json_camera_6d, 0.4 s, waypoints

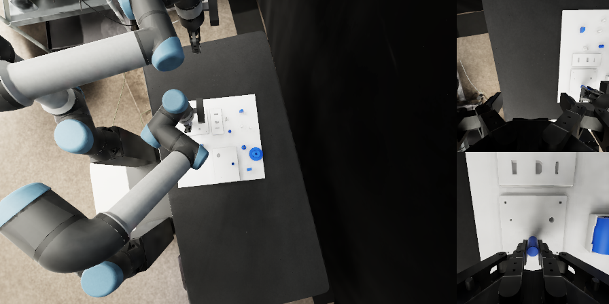R -169 -133 1044, 0 9 100, 11 99 -9, 15. L -108 -384 820, 0 9 100, 10 99 -9, 85. Camera 1081, 0 -10 -100
{"right": {"position": [-0.169, -0.133, 1.044], "rotation": [0.994, -0.105, 0.014, 0.106, 0.990, -0.091], "gripper": 0.015}, "left": {"position": [-0.108, -0.384, 0.820], "rotation": [0.995, -0.095, 0.013, 0.096, 0.991, -0.094], "gripper": 0.085}}

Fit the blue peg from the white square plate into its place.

{"right": {"position": [-0.169, -0.133, 1.044], "rotation": [0.994, -0.105, 0.014, 0.106, 0.990, -0.091], "gripper": 0.030}, "left": {"position": [-0.108, -0.384, 0.820], "rotation": [0.995, -0.097, 0.013, 0.097, 0.991, -0.093], "gripper": 0.085}}
